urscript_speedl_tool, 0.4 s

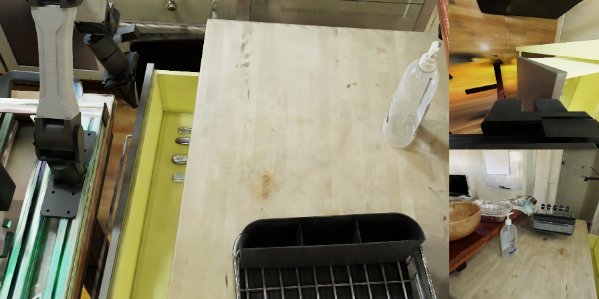R -225 1087 837, 35 93 -6, 93 -36 -6, 0. Camera 1001, 0 84 54, 100 0 0

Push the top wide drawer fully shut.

speedl(in_tool([0.000, 0.000, -0.001, -0.01, 0.00, 0.01]), a=5)
rq_move(255)
